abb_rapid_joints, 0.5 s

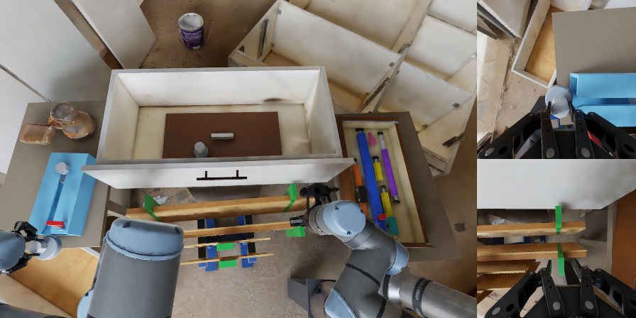R joints -34 -54 -144 -68 86 48, 266 -231 641, 10 1 -99, 13 -99 0, 52. L joints -2 -63 -137 -71 90 -4, 146 616 654, 1 0 -100, 100 2 1, 40. Camera 148 6 1476, 37 -1 -93, 4 -100 2
T_ROB_R: MoveAbsJ [-34.3,-54.4,-143.6,-68.1,85.6,47.9], vmax, fine, tool0;
T_ROB_R: g_MoveTo 52.2;
T_ROB_L: MoveAbsJ [-2.3,-63.0,-136.5,-70.7,89.7,-3.8], vmax, fine, tool0;
T_ROB_L: g_MoveTo 39.9;

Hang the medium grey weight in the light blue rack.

T_ROB_R: g_MoveTo 51.9;
T_ROB_L: MoveAbsJ [-9.0,-66.5,-134.7,-69.0,89.7,-10.5], vmax, fine, tool0;
T_ROB_L: g_MoveTo 0.0;
